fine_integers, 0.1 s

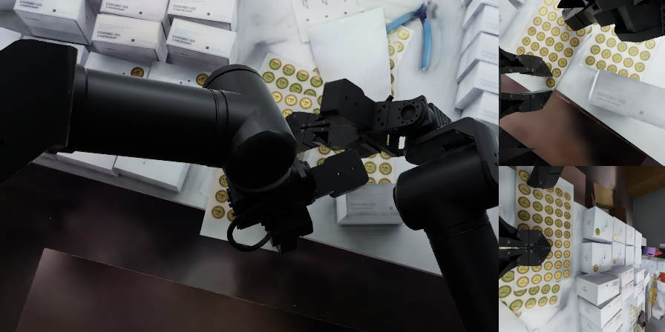R 513 33 24, -6 71 -70, 100 8 0, 0. L 367 0 22, 0 0 -100, -82 -58 0, 29. Camera 232 6 895, 24 7 -97, 27 -96 0
51264,3308,2406,-16715,-18204,-7024,0,36680,25,2196,-27900,14407,-22,2937

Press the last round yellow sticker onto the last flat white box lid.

51211,3096,2181,-16802,-18181,-6936,0,36708,154,2037,-27903,14400,-72,2953
